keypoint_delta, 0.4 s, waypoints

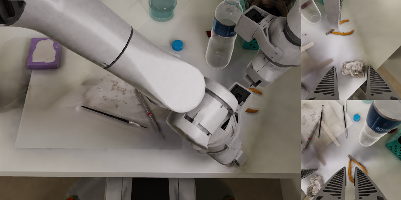R 208 730 507, -18 97 18, 72 0 69, 25. L 153 774 379, 24 93 28, 76 0 -64, 93. Camera 792, 0 84 55, 100 0 0

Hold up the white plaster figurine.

R497495500496499496503500502 L500501501495501506507500495
